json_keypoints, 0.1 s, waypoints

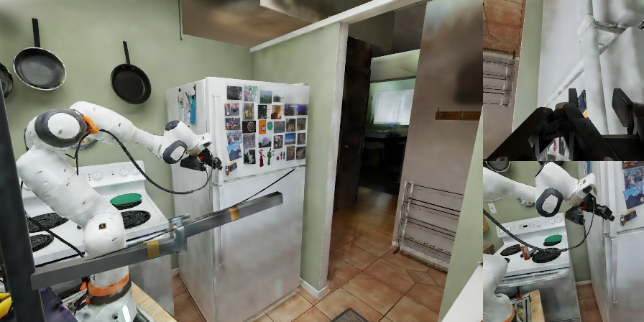R 564 36 316, 76 -1 -65, 1 100 0, 41. Camera -257 -764 587, 77 60 -20, 62 -79 0
{"arm": {"points": [472.9, 37.4, 394.3, 563.2, 5.4, 315.8, 564.1, 66.7, 315.7]}}

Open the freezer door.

{"arm": {"points": [490.4, 37.4, 395.7, 581.1, 6.8, 317.1, 581.1, 68.4, 317.2]}}
